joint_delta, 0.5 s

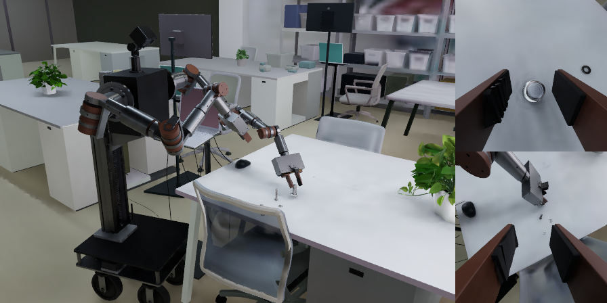R joints -19 72 42 -93 53 90 23, 526 -50 320, 43 44 -79, 72 -70 1, 36. L joints -141 -93 137 -41 -33 43 -3, 740 75 71, 48 -43 -77, -66 -75 1, 44. Camera 1027 -1680 875, -32 88 -34, 94 34 0

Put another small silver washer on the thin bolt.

R500500500500500500500498 L501507503475507513488499
